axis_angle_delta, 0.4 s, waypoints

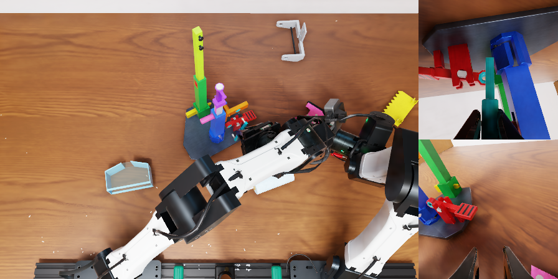R 375 -195 64, 54 81 -22, 74 -59 -33, 17. L 332 -42 96, 56 49 -67, -51 84 20, 11. Camera 29 36 909, 33 0 -94, 0 -100 0

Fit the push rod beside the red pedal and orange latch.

right position: 0.0 0.0 0.0; rotation: -0.28 -0.83 0.48 0.1; gripper: 1.6
left position: 1.6 0.3 0.1; rotation: 0.57 -0.74 -0.35 2.1; gripper: 0.0
